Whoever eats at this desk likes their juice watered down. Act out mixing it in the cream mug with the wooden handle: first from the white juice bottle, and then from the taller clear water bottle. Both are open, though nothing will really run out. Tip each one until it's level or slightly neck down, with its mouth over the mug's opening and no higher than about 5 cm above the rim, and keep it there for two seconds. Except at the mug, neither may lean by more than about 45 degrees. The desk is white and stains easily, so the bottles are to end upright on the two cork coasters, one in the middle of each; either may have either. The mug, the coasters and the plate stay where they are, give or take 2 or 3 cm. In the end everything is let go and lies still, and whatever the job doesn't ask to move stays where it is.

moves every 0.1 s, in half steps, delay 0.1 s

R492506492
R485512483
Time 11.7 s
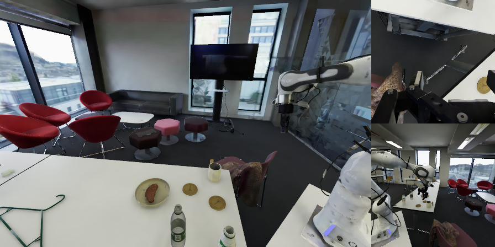C522 R642594445497593464434471431086e683513357

R462528458496506500500
R441542437492510498500
R418558412484526495500
R407568396476538493500
R403572387468548493500
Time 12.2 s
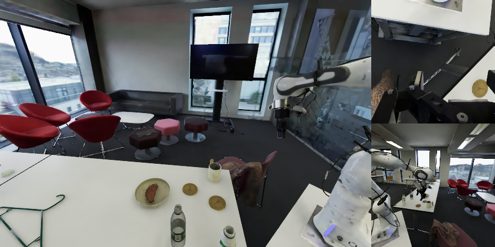C522 R632602433496590456428467439086e682513357

R403574387464554490500
R403576391461556488500
R403576393459558488500
R403578395459558486500
R403578395459558486500
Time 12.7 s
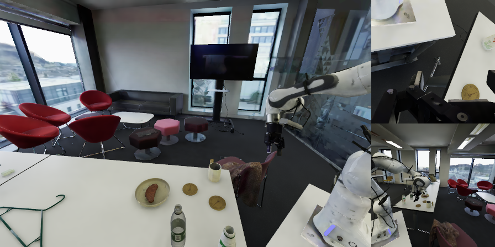C522 R613615412483576437411460477086e679512360

R403576393457556486500
R403576393457556486500
R403576393457556484500
R405578393457558484500
R405578393457556482500
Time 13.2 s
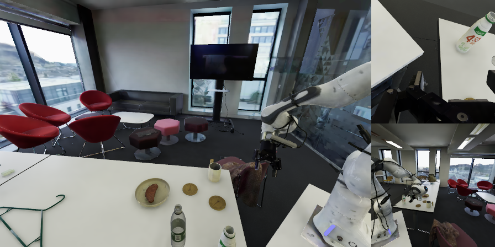C522 R594629392463558428408466520086e671512366

R407578396457556482500
R407578398457556482500
R409580398457556482500
R409584398457554482500
R407586398457550484500
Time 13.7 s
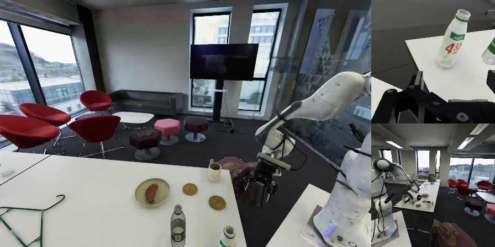C522 R575642371440541431421484559086e658513373

R412586406467538486500
R416586412476528489500
R425574430486518493500
R429562445494510496500
R444546465
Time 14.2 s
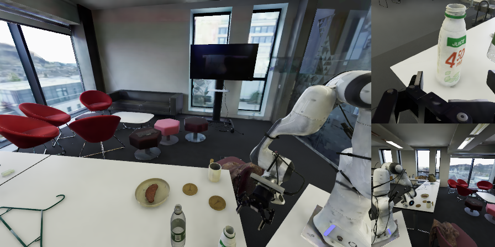C522 R561655353430534437433500574086e641518379

R455534478
R468520491
R480512499
R488506501
R490504502
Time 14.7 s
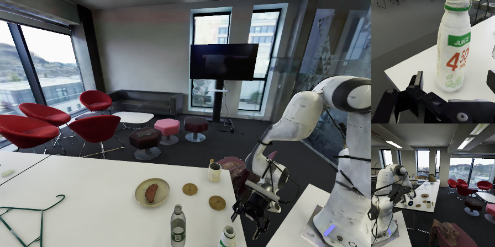C522 R557659350430534437433501575086e633522380

R492504502
R492504502
R494502500
R496502500
hold
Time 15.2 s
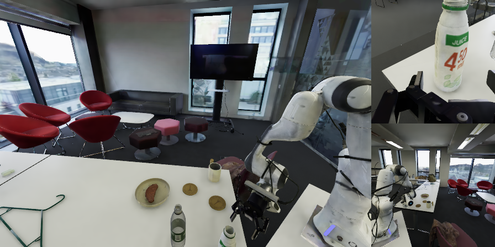C522 R556659351429534438434500575086e633522380

hold
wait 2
R477508483
R454514464
R454516462
R448522456
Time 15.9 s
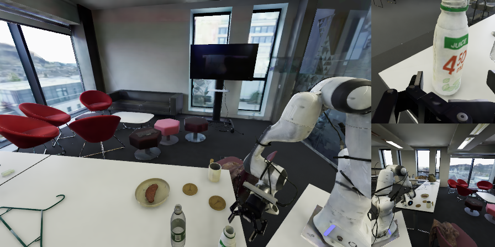C522 R551660347429534438434500575086e630523380

R450526460
R452526464
R465520476
R471518481
R473516487
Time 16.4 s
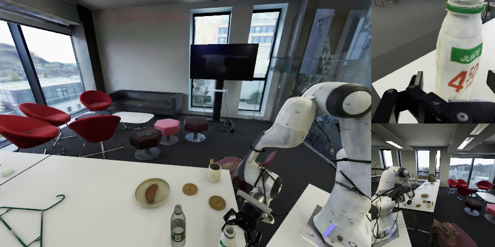C522 R544663340430534438434500575086e624527379

R475514487
R477512487
R481510487
R482510489
R484508491
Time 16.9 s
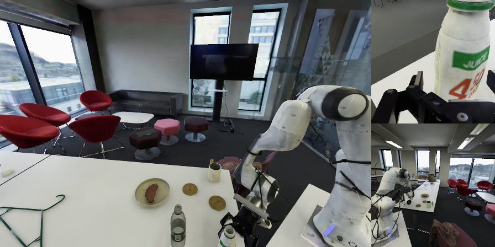C522 R540665337430534438434500575086e621530379

R484508491
R486506493
R490504498
R494502500
R496500504
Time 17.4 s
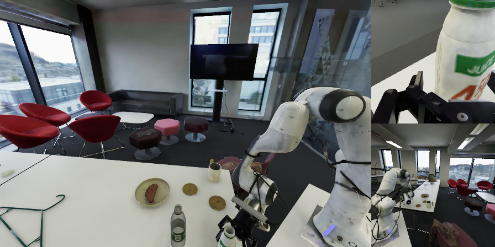C522 R538667335430534438434500575086e619531378

R498500504
R498500504
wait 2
R500500502500500500460
R500500502500500500460
R500498502500500500460
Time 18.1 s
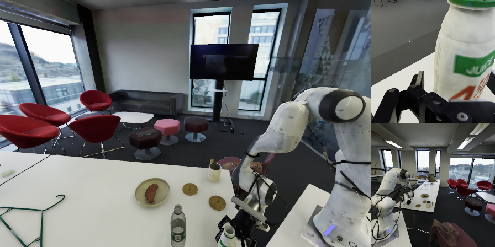C522 R538667335430534438434500575073e619531378

R500498502500500500460
R500498502500500500460
R502498502498500500460
R502486502498500500460
R502472502498500500460
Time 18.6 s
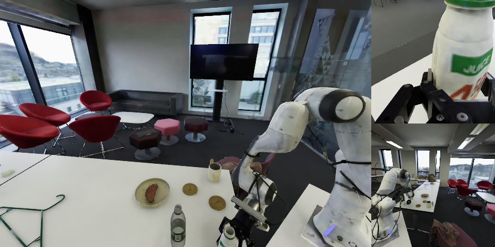C522 R537667335430534438434500575059e620531378

R497444512498500500460
R495416520
R491414554498504500490
R492424582498508500490
R504446624498516498490
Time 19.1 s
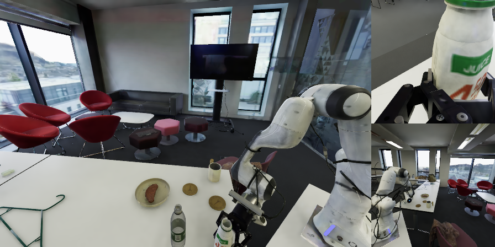C522 R533658341427534440436499577059e624527379

R515468653498522498490
R526480669492528494490
R532484672486532491490
R536480668474536489490
R538476662465538486490
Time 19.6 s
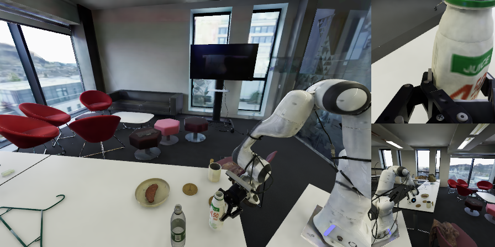C522 R534657375418536455453503588059e630525384

R543474660457540486490
R543474658451542486490
R547474656447544485490
R547474656445546487490
R547476644444542489490
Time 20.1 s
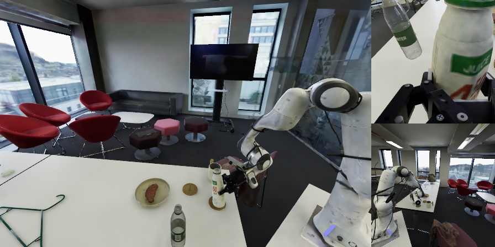C522 R542657408411536473484531594059e635525392

R548478634446540491490
R547480606450530494490
R546484584456522496490
R538486552466512498490
R529488529474506499490
